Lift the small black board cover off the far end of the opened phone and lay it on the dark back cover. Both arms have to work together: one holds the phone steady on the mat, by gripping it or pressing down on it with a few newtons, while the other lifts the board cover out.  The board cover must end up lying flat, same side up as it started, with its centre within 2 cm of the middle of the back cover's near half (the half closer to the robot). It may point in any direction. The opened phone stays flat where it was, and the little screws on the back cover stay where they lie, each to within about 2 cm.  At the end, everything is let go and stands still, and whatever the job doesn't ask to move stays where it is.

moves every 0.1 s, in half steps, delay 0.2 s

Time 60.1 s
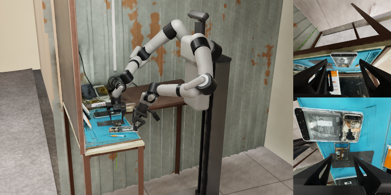C520 R457697694501600492401500485060e493618767 L482698679458591496510500400089e568622631

R499506497 L500504500
R501510498 L500506500
R502510497 L500506500
R501510498 L499504502
R501510498 L499504502
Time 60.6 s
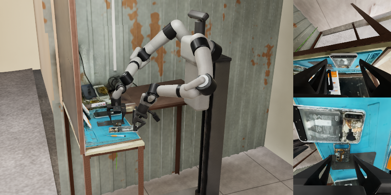C520 R457699694501600492401500485060e493619766 L482700679458591496510500400089e568622631

R501510498 L499504502
R501508498 L500504500
R499506497 L500506500
R499506497 L500508500
R501506498 L500506500
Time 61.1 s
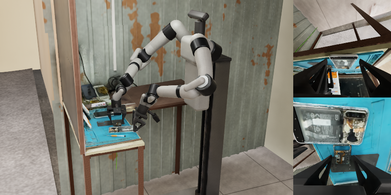C520 R458702694501600492401500485060e494620766 L482701679458591496509499400089e568623631

R501506498 L497504501
R501504498499500502495 L497502501500500500495
R501500498499500502495 L497500501500500500495
R501500498500500500492 L500498500500500500492
R500500500500500500492 L500500500500500500492
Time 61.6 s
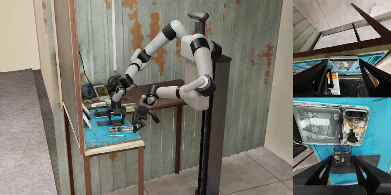C520 R458703694501600492401500485057e494621765 L482702679459591496509499400086e567624632

R501500498500500500492 L500498500500500500492
R500500500500500500492 L500498500500500500492
R500500500500500500492 L500498500500500500492
R500500500500500500492 L500500500500500500495
R500500500500500500495 L500500500500500500495
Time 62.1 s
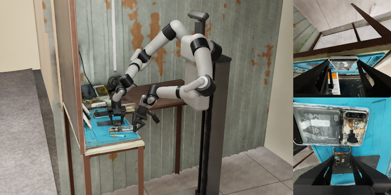C520 R458703693501600492401500485046e494621765 L482702679459591496509499400076e567624632

R500500500500500500506 L500500500500500500506
hold
hold
hold
hold
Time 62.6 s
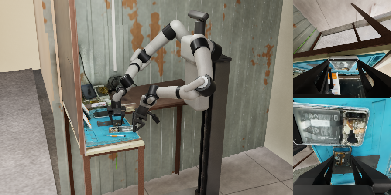C520 R458703693501600492401500485046e494621765 L482702679459591496509499400076e567624632

R502494501
R501488503
R503478507
R502472511503498499500
R498480511
R500482514503498499500 L500500500502500501515
R509486520504496498500 L500500500500500500515
R505486522506496499500 L501500498500500500510
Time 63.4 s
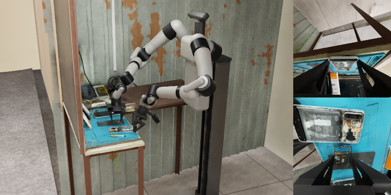C520 R457699694500600492401498485046e494619767 L482702679459591496509499400076e567624632

R501488520 L499492497
R506492520504496500500 L499486497
R506496523506496499500 L501482498
R506494520 L500482500
R503494514503498499500 L503486495
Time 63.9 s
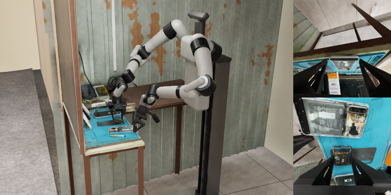C520 R458697698500600494402499481046e493617770 L482701679459591497509501400089e567623631

R504496512 L506488494
R504498512 L506486494
R503498509503498499500 L504486493
R505498508 L504488493
R503498507 L504490493
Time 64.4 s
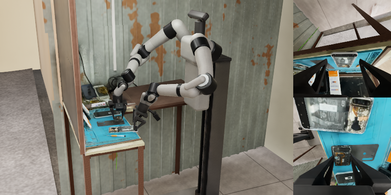C520 R459697701500600496402499481046e493615772 L482698679459591497509501400089e568621631

R502496508501496498500 L505488496
R502498508 L505488496
R503498507 L504490493
R504498505 L505490492
R504498505 L507490493
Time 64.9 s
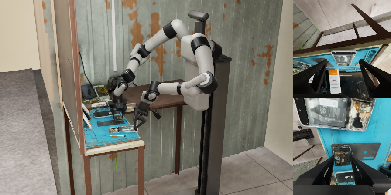C520 R459697702500600497402499480046e493615773 L483696679459591497509501400089e569620630

R506498506 L507490493
R507498504 L507490493
R505500503 L505492496
R505500503 L501494498
R505500503
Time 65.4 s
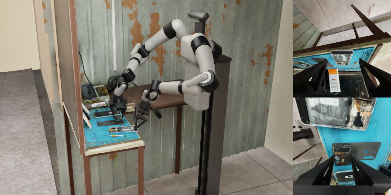C520 R459697703500600496402499479046e493615774 L485694678459591497509500400089e570618629

R505500503
hold
hold
hold
hold
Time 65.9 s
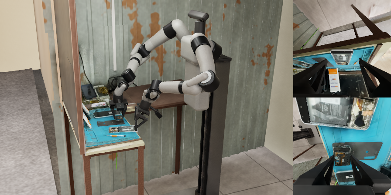C520 R459697703500600497402499479046e493615774 L485694678459591497509500400089e570618629

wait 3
R500504500
R499510502502502501500
R499510502
R496512502
R497512501
R497514501
R499516502
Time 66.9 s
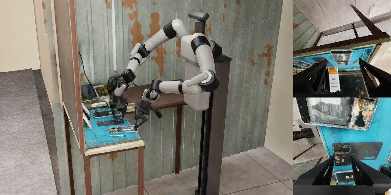C520 R459698703500600497402500479046e493615774 L485694677459591497509500400089e570617629

R499518502
R497516501
R498516499
R497514498
R498516499
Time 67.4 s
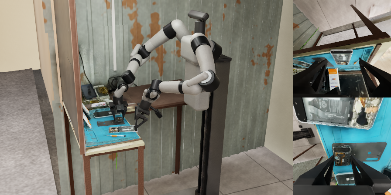C520 R459700704501600498402500479046e493616773 L485694677459591497509500400089e570617629

R496516500
R497512498
R497508498
R497506498
R496506500
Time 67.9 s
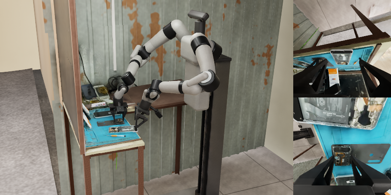C520 R459702704501600498402501479046e494617773 L485694677459591497509500400089e570617629

R496506500
hold
hold
hold
hold
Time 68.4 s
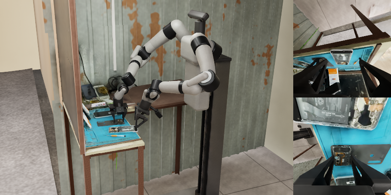C520 R459703704500600498402500479046e494618773 L485694677459591497509500400089e570617629

hold
R499500502500500500514
R500500500500500500509
hold
hold
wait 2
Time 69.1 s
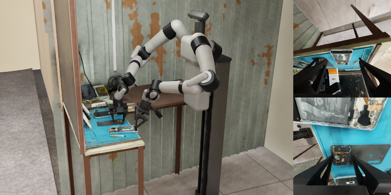C520 R459703704500600498402499479055e494617773 L485694677459591497509500400089e570617629

R502488501
R502476501
R500472500
R496468502500502500522
R498466503500502500522
R499464502500500500513
R498462503
R498462503
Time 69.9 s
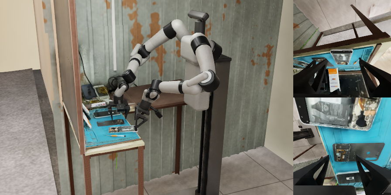C520 R460698703500600497402499479075e493615774 L485694677459591497509500400089e570617629

R498464503
R499476502
R501488503
R500494504
R501494503
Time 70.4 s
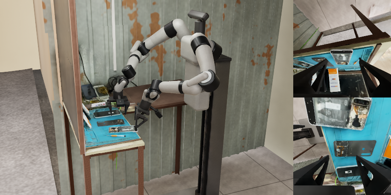C520 R459692703500600497402499479076e493611775 L485694677459591497509500400089e570617629

R501494503
R501494503
R501494503
R499496502
hold
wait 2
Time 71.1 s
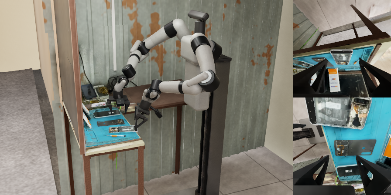C520 R459691704500600497402499479076e493611775 L485694677459591497509500400089e570617629

hold
hold
hold
hold
hold
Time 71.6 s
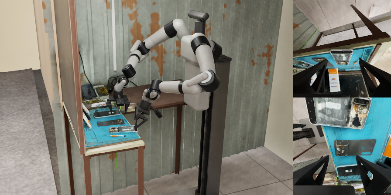C520 R459691704500600497402499479076e493611775 L485694677459591497509500400089e570617629

hold
hold
hold
hold
hold
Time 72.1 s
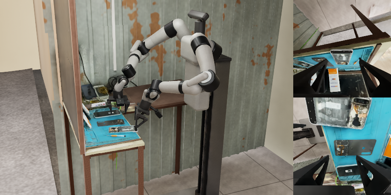C520 R459691704500600497402499479076e493611775 L485694677459591497509500400089e570617629

done
